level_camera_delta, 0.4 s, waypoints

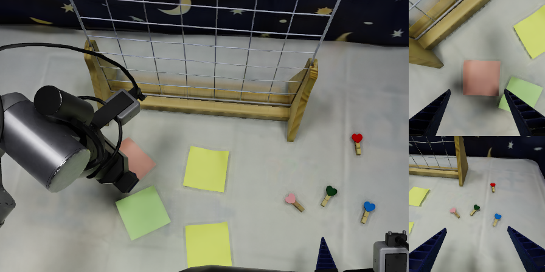R 238 767 94, -6 58 81, 100 0 7, 103. L -158 820 244, 20 95 24, 74 1 -67, 91. Camera 876, 0 94 33, 100 0 0

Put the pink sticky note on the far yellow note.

L511515501495504503499
